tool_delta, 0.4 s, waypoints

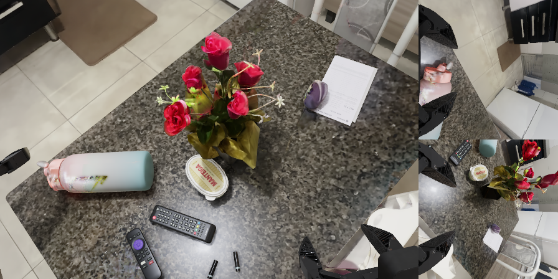R 148 591 130, -15 59 79, 98 0 18, 92. L -525 619 325, 0 62 78, 97 -19 15, 92. Camera 810, -10 88 47, 99 11 0

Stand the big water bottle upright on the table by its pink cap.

L495497525518487465500
